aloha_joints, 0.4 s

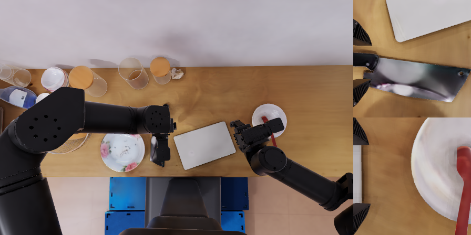R joints -25 -55 64 -119 -143 -38 -72, 308 -236 31, 0 0 -100, -94 -35 0, 85. L joints -102 16 -144 -104 -6 2 -41, 341 86 54, 1 4 -100, -6 100 4, 54. Camera 295 7 917, 11 3 -99, 2 -100 -3
[-1.777, 0.277, -2.510, -1.821, -0.112, 0.034, -0.715, 0.57, -0.436, -0.966, 1.119, -2.076, -2.497, -0.657, -1.252, 0.91]

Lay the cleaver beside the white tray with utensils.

[-1.765, 0.285, -2.497, -1.755, -0.203, -0.107, -0.702, 0.58, -0.472, -0.976, 1.161, -2.080, -2.523, -0.673, -1.232, 0.92]
